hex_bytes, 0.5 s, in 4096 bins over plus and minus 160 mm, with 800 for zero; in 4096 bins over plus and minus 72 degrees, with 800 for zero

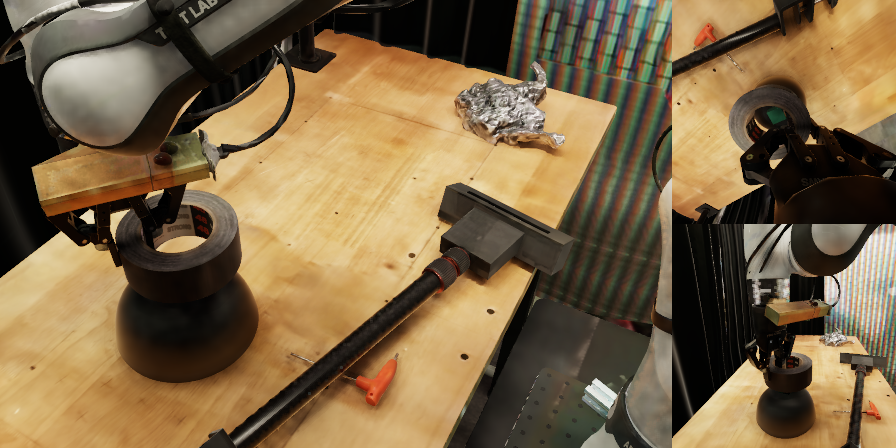R -214 494 505, 0 100 0, -92 0 -39, 27. Camera 639, 0 67 74, 100 0 0

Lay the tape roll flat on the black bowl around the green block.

8027FE7F8800800800FFF
